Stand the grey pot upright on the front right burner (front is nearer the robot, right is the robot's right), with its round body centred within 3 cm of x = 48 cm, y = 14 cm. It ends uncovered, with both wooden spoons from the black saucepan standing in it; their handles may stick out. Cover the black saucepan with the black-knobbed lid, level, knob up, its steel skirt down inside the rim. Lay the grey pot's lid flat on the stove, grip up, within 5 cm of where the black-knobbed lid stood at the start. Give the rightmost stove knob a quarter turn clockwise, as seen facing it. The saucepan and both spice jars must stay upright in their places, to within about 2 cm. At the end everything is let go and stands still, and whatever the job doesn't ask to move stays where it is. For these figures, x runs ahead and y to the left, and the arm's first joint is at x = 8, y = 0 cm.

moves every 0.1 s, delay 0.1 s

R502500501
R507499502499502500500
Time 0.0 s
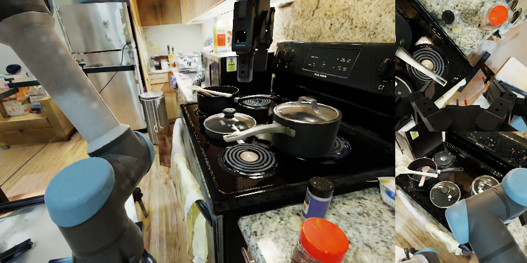C526 R522519336499600501450500414085

R515497505498505500500
R524496509496509500500
R535495514495512500500
R545496520493515500500
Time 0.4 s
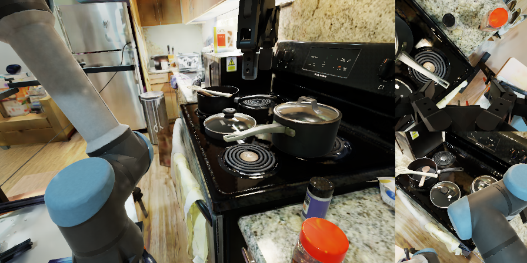C526 R525518337499600500447499416085

R554497528492518499500
R561499537491521498500
R566502546490522497500
R569506555490524495500
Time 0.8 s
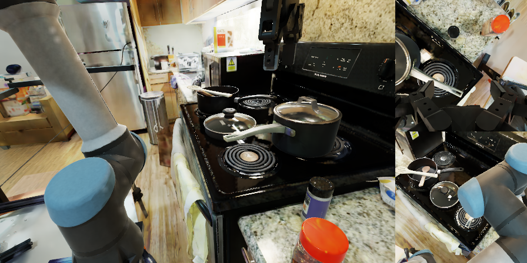C526 R538517342499600494435494424085

R570510564490524494500
R568515572490524492500
R564519578491524491500
R559522581492522490500
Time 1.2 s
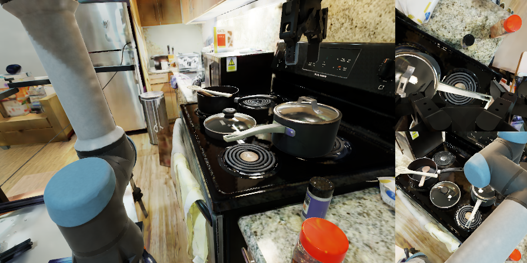C526 R554519356501599485421492439085

R551524582493521490500
R543524578494519490500
R535523571495516491500
R526520560496513492500
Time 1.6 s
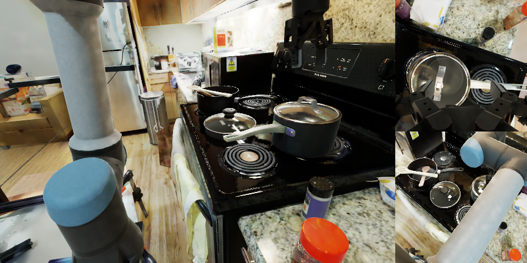C526 R568524375506597478411496455085

R518516545497509494500
R511511530498506496500
R506507518499504498500
R503505509
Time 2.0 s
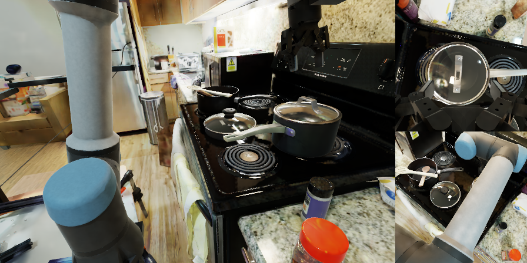C526 R573527387510596475407500463085

R501503505
R501503502
R500502501
hold
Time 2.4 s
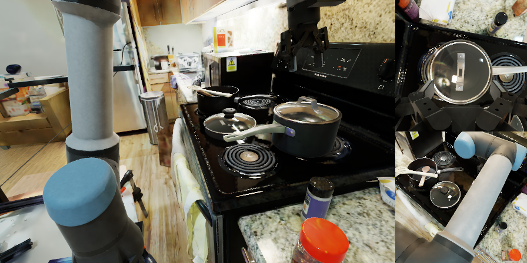C526 R573528388510596475407500464085

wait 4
R504521496
R509559487500503500500
R510579482500504500500
R508570483500504500500
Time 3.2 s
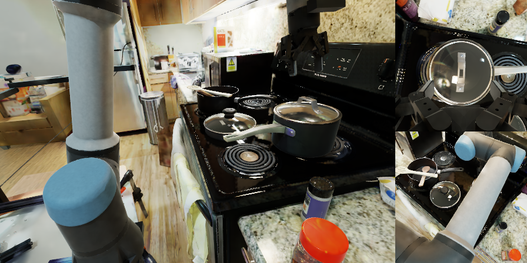C526 R574533388510596475406500465085

R505551487500503500500
R502530491
R501516494
R501508496
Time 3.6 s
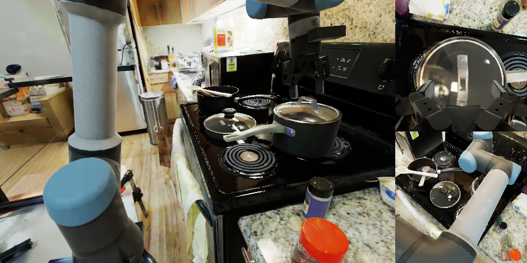C526 R576547385509596475406500467085

R501504497
R500502498
hold
hold
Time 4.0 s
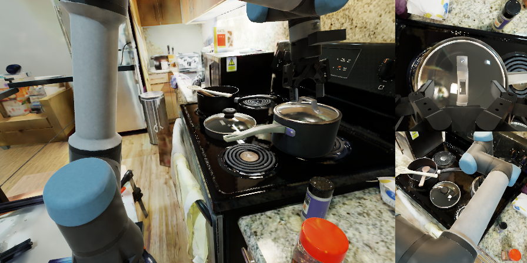C526 R576548384509596474405500468085

hold
hold
hold
R500499500500500500460
R500499500500500500460
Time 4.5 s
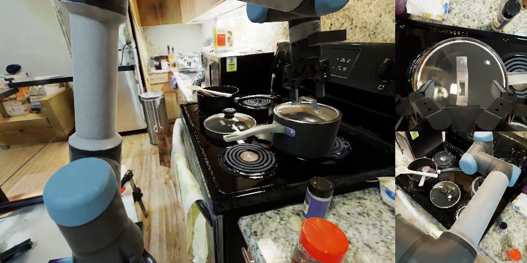C526 R576549384509596474405500468085

R500498500500500500460
hold
R501498500500500500460
R501498500500500500460
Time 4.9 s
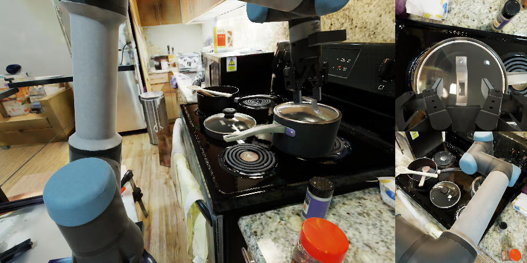C526 R576549384509596474405500468053

R501499500500500500460
R501499500500500500460
R500500500500500500465
R500500500500500500478
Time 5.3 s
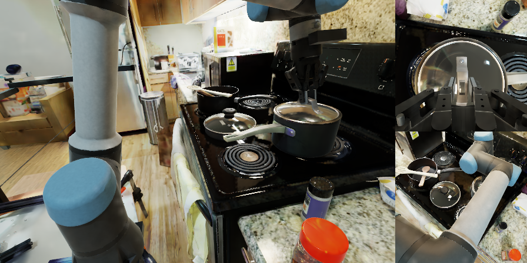C526 R576548384509596474405500468019

R500500500500500500484
R500500500500500500484
R498486505500498500484
R497471510500497500490
R491459526500489500490
R486450541500482499490
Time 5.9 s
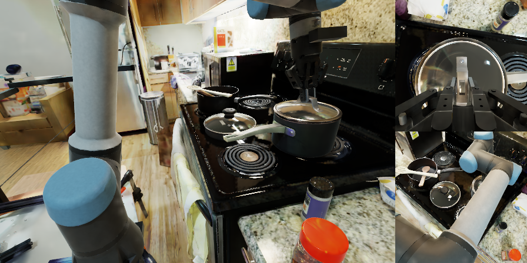C526 R576546385509596474406500467016

R481445554500475499490
R478443563500471499490
R481456550500477499490
R486468536500484500490
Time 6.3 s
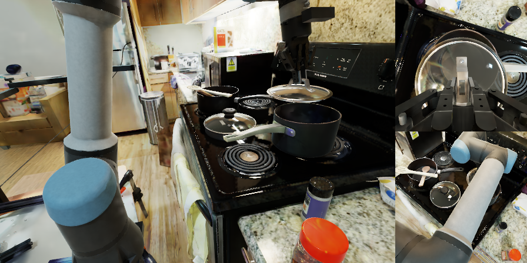C526 R572534396513596476413500451016

R491481521500490500490
R495489511500495500490
R497495506500497500490
R498497504
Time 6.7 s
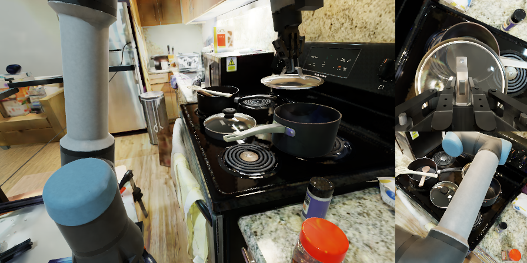C526 R570528402516596477418500443016

R498499503
hold
hold
hold
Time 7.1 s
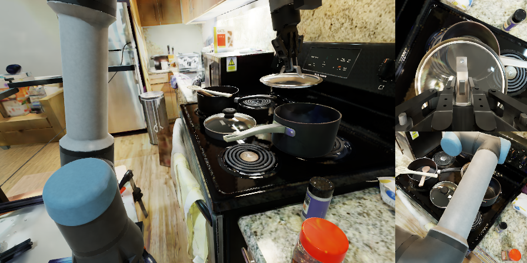C526 R569528403516596478419500442016

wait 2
R502500502501499500490
R506500511501495500490
R511500526501488501490
R517501545501480502490
R522502565502471502490
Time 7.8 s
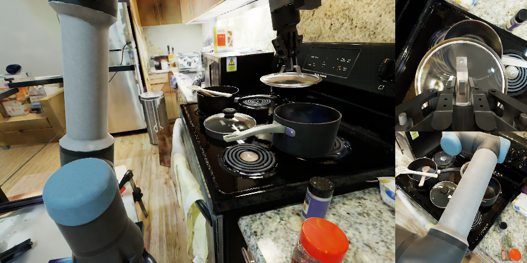C526 R570527406517596479421500438016

R525504583502464503490
R526507600502457503490
R524511613502451502490
R520515624501447501490
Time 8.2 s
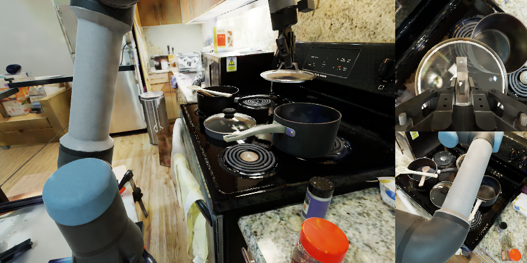C526 R576528424519597486441500419016

R513519630501444501490
R508516601501457500490
R501519602501456500490
R495522603501456499490
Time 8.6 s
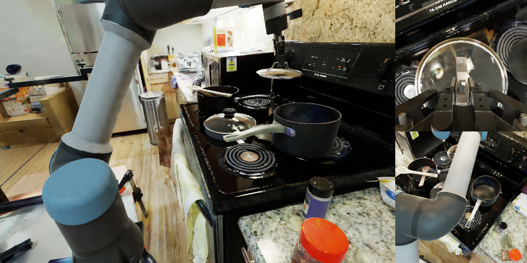C526 R580531452522597496481500402016

R490525608501454498490
R485527609501453497490
R481528603501455497490
R479527591500460496490
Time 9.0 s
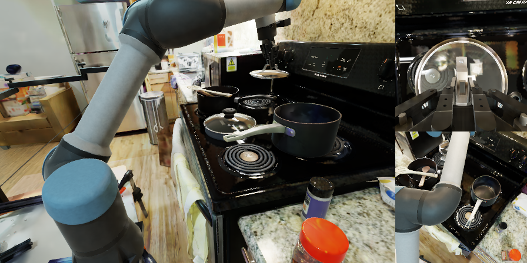C526 R579537477523597505518501402016

R480523574500466497490
R483518554500475497490
R489512535500484498490
R493508520500491499490
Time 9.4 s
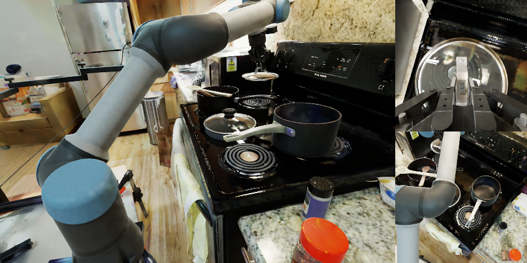C526 R574542496523596513546501411016

R497505511500495500490
R499503505
R500502503
R500502501
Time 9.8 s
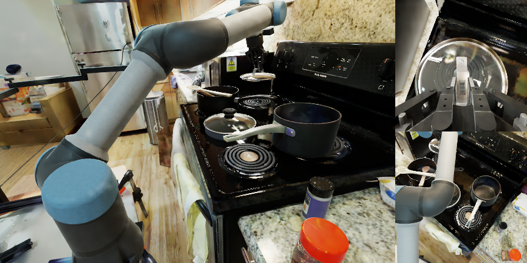C526 R573543500523596514551500414016

R500502501
hold
hold
hold
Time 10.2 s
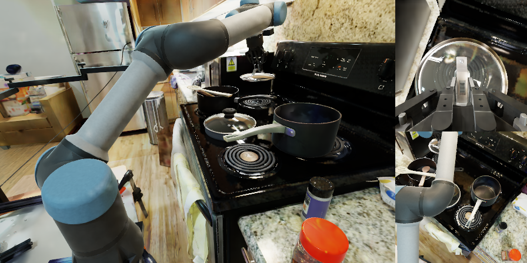C526 R573544500523596514551500414016

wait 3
R503518502
R508560507
R510601508
R510612507
R507591504
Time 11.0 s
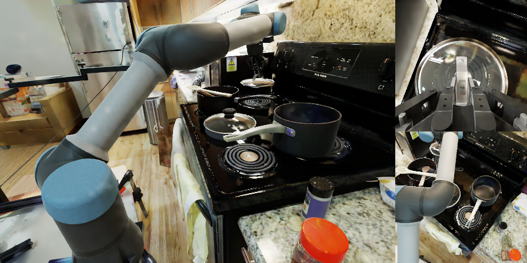C526 R574555501523596514551500414016

R504562501
R502535499
R501518499
R501508498
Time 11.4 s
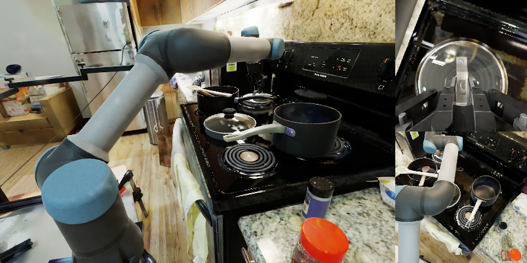C526 R575573502523596514551501414016

R501501499
R501497499
R501495499
R500495499
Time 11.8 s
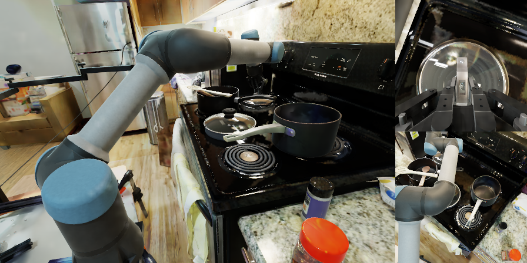C526 R575575502523596514551501414016

R500495499
R500494499500501500524
R500494499500501500524
R500494499500501500524
R500494500500500500524
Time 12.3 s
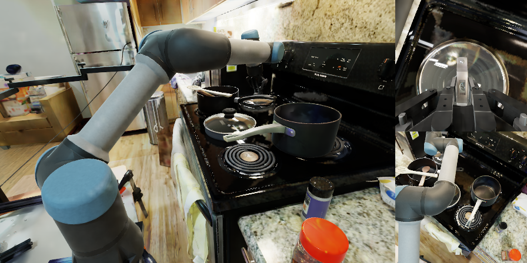C526 R575575502523596514551501414020

R497481497500500500518
R494467494
R490452484500504501500
R487441476500507502500
